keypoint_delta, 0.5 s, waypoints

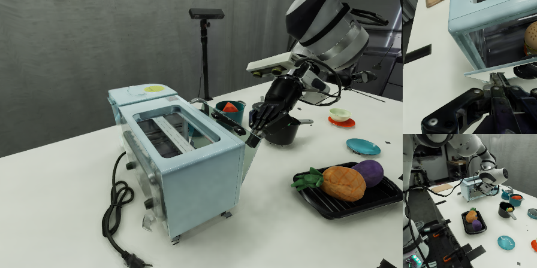R 117 287 438, -58 58 -57, -45 34 82, 0. Camera 445, -1 52 86, 100 2 0

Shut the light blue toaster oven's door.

R465490469496496500493499507
